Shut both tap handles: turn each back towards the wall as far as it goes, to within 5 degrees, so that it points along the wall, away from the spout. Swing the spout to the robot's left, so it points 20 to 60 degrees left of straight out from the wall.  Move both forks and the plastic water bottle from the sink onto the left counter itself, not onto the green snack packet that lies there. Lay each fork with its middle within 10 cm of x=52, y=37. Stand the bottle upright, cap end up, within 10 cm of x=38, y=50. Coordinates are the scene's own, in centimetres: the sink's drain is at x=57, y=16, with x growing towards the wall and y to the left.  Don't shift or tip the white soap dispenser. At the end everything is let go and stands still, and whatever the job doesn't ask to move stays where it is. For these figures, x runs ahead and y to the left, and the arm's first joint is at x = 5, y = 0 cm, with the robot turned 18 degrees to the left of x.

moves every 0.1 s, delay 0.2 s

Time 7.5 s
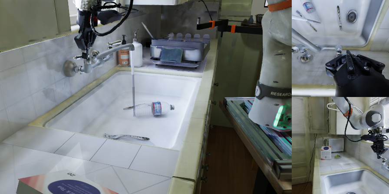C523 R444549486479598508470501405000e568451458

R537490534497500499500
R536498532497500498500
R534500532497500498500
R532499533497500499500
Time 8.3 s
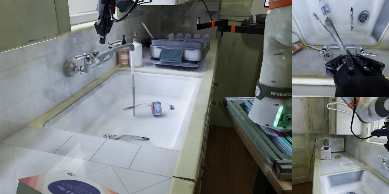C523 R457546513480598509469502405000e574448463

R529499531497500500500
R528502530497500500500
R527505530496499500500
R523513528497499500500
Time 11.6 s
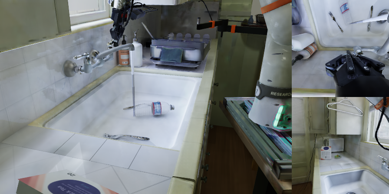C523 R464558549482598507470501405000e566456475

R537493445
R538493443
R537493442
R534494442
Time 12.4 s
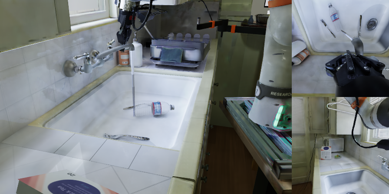C523 R474558523480598506472501404000e580446465

R506495438
R501496438
R494496440
R487496443
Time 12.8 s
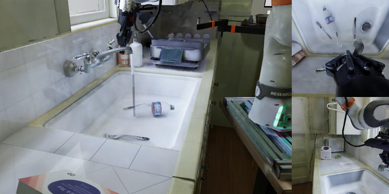C523 R474558510480598507471501404000e584444461

R483496446
R488496460
R491495472
R492495483
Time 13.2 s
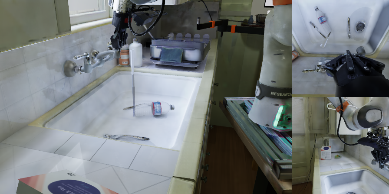C523 R470558496480598506472500404000e584443459

R494495489
R494496490
R502496495
R508496499
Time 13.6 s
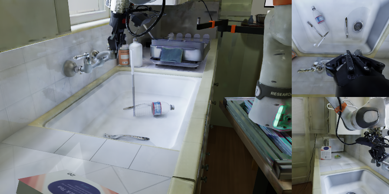C523 R469558493480598506471500404000e584443458

R514496502
R518496505
R520496506
R521495504
R520495502
R520495501
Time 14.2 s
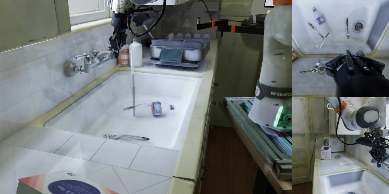C523 R472558496480598506470500405000e585443459

R519495501
R519496502
R517496501
R514496499
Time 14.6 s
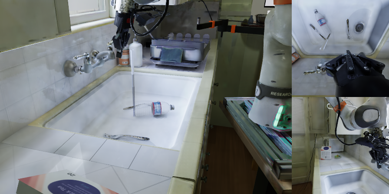C523 R474558497480598507470500405000e587442459

R512496497
R510496496
R510496496
R508496497
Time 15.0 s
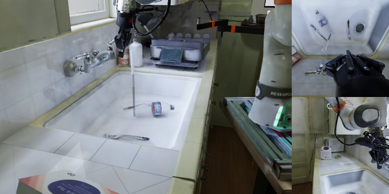C523 R476558498480598507469500405000e588442458

R506496497
R503498497
R500499497
R498501498
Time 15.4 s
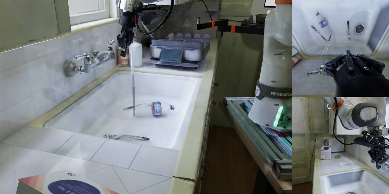C523 R478556497480598506469500405000e590441458

R498501499
R498501500
R498501501
R498501501
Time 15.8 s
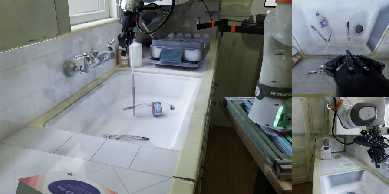C523 R478556497480598506469500405000e591441458

R498501500
R498501500
R498501500
R498501500
R498501500
R498501500
R498501501
R498501501
R498500501
R498500501
R498499501
hold
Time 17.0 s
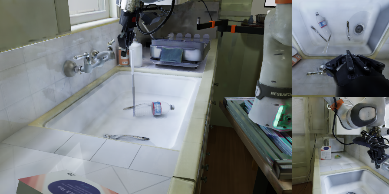C523 R478557497480598506469500405000e590441458

hold
hold
hold
hold
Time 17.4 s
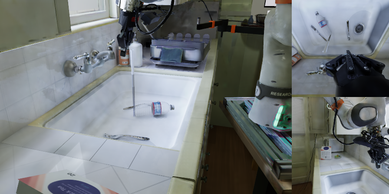C523 R477556497479598506469500405000e590441458

R507506507499508500540
R513511515498516500540
R518518522497523500540
R521523525497526500533
R520527524497528500524
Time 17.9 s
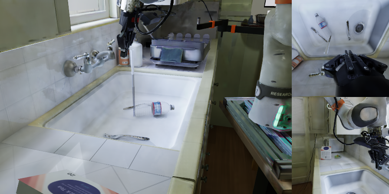C523 R479558500481598506460498408021e589442459

R519528522498529500515
R517530521498529500506
R516530520498529500500
R515531521498529500500
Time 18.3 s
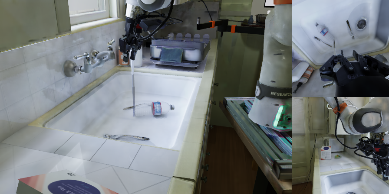C523 R483566507483598508437495422045e586443461

R515532521498529500500
R513532520498529500500
R512533520498529500500
R511533519498529500500
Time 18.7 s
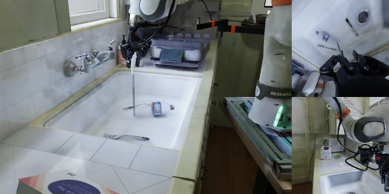C523 R487575513486599509418494442045e581445463

R509532519498529500500
R507532520498529500500
R505532521498529500500
R504532521498529501500
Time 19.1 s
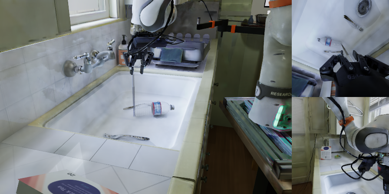C523 R490584518489599510406493467045e575448465

R503532521498529501500
R502533522497529500500
R502532522497529500500
R501532524498529500500
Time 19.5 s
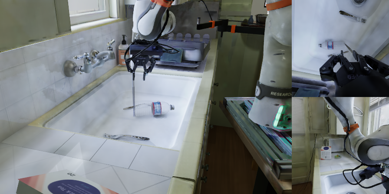C523 R492594524492599510400492494045e568453468

R501532524498529500500
R501532525498529500500
R501532525498529500500
R501532526498529500500
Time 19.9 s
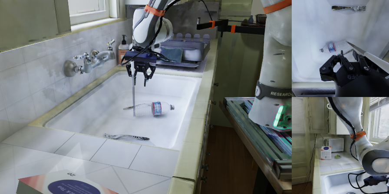C523 R492603530495599509402493521045e561459471

R501532526497529500500
R501531526497529500500
R501531526497529500500
R501530526496529499500
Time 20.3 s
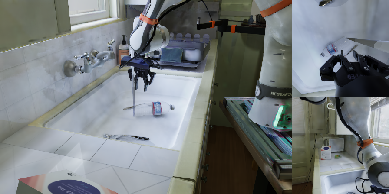C523 R493611537496600508412493546045e555466474

R501529525496530499500
R501528525495530499500
R500528526495529499500
R500526525495528499500
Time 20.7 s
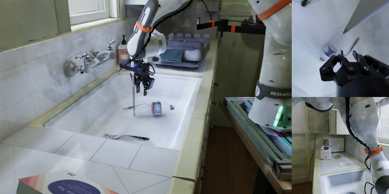C523 R493621546498600506430494571045e549475479

R500523523496525499500
R500520519496521499500
R499514511497515499500
R499511508497513499500
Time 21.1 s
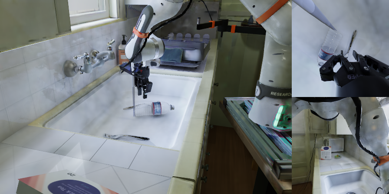C523 R494626553499600504446496584045e546481482

R500508506497512499500
R501507506497512499500
R502507506497511499500
R502507506497511499500
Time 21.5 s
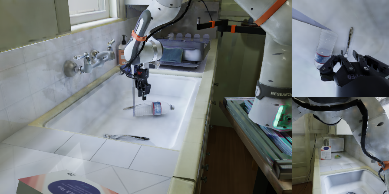C523 R493629556499600504454497589045e545485484

R502507506496511499500
R502506505496510499500
R502505503497508499500
R501503501498506499500
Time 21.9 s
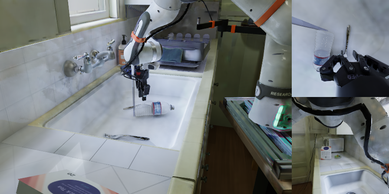C523 R493631559500600502461498592045e544488485

R501502498498504499500
R501501497498504499500
R502500497497504499500
R502500496497503499500
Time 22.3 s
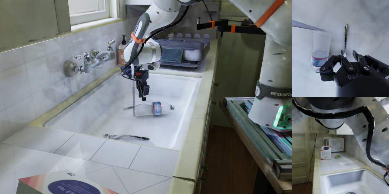C523 R493632560500600502463498593045e544489486

R502500498498503499500
R502500499
hold
hold
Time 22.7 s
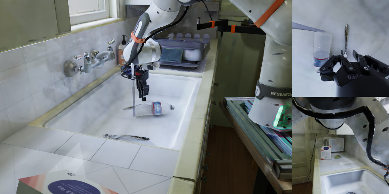C523 R493632559500600500466500594045e544489486

hold
hold
hold
R500502500500499500488
R500505500500499500488
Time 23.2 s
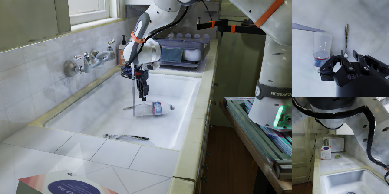C523 R494632559501600500467500594044e544489486

R499508500500499500491
R499511500
R498512500
R497512500
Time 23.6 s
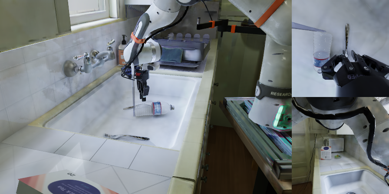C523 R494633559501600500467500594033e544490487

R496512500
R495512500501500501500
R495512501
R495511501
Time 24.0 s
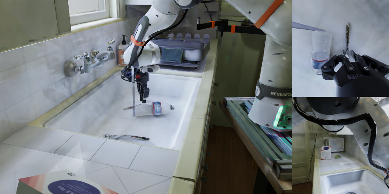C523 R494637558502600500466501594033e543492487

R495511501
R495511502
R495510502
R495509502
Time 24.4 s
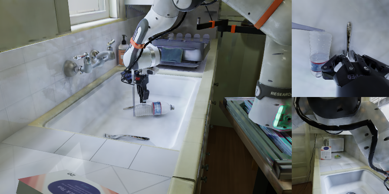C523 R494639558503600499466502594033e543494487

R495508502
R495507502501501503500
R495507502501501503500
R495507502501501503500
